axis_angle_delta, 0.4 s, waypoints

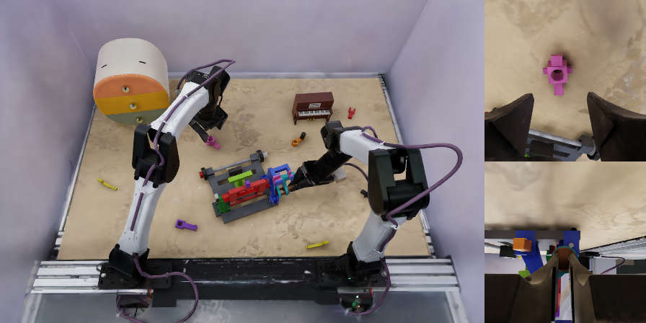R 254 -157 57, -16 47 -87, -94 -34 -1, 11. L 454 111 68, 19 19 -96, 73 -68 1, 62. Camera -162 13 966, 49 -1 -87, -1 -100 0

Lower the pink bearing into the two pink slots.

right position: 0.0 0.0 0.0; rotation: -0.61 -0.44 -0.65 0.3; gripper: 2.3
left position: 0.0 -0.1 0.0; rotation: -0.08 0.10 -0.99 0.7; gripper: 6.2
